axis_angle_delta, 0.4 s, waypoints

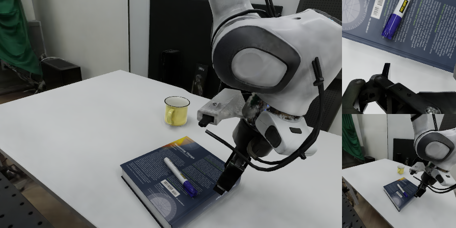R 445 -242 83, -1 25 -97, 100 4 0, 84. Camera 75 -318 429, 75 46 -48, 56 -83 7

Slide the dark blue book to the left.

position: -2.7 -1.2 -0.1; rotation: 0.19 -0.02 -0.98 11.2; gripper: 8.4
